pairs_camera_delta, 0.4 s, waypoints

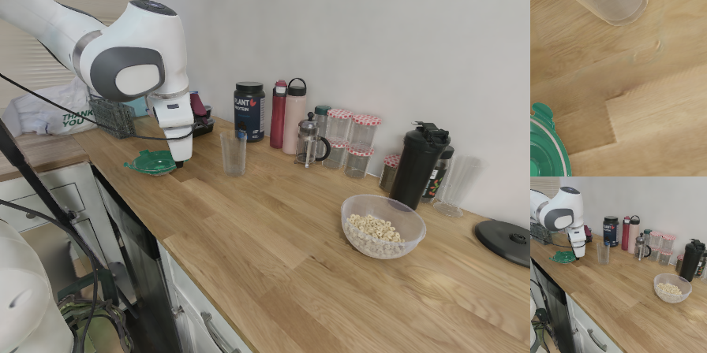R -231 -46 642, -16 66 73, 44 71 -54, 36. Camera 394, 3 -87 -49

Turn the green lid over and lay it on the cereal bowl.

position x=-141 y=-20 z=+46 rotation rx=+12.2 ry=+8.1 rz=+12.7 grip=-7
